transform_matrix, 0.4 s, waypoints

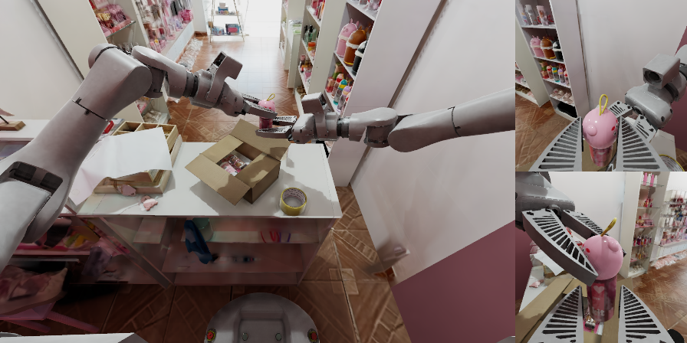R 641 4 212, 43 85 -31, 89 -45 0, 63. L 641 -2 277, 40 -77 -50, -88 -47 0, 59. Base. Head 0 48. Camera 61 27 624, 67 0 -74, 1 -100 0
right matrix: 0.140 0.893 0.428 0.641 0.278 -0.451 0.848 0.004 0.950 0.000 -0.311 0.212; gripper: 0.063
left matrix: 0.233 -0.885 0.404 0.641 -0.440 -0.467 -0.767 -0.002 0.867 0.001 -0.498 0.277; gripper: 0.059
base: 0.000 0.000 0.000
head: 0.000 0.831

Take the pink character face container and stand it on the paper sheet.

right matrix: 0.142 0.891 0.432 0.641 0.276 -0.455 0.847 0.001 0.951 -0.001 -0.310 0.213; gripper: 0.067
left gripper: 0.049
head: 0.000 0.829
